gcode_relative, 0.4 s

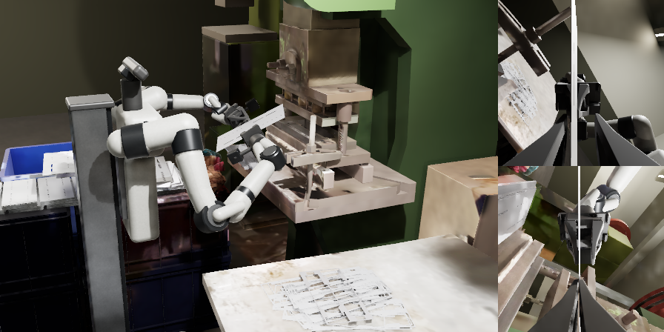R 393 60 335, 11 99 -3, -49 8 87, 1. L 431 173 355, 13 -98 16, -49 8 87, 24. Camera -335 -1691 915, 36 87 -34, 92 -38 0

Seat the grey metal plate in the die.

T1 G91 G1 X0.7 Y0.7 Z-1.7 A0.0 B0.0 C0.0 S0.0
T2 G91 G1 X-0.3 Y0.5 Z0.7 A0.2 B0.1 C-0.1 S23.6
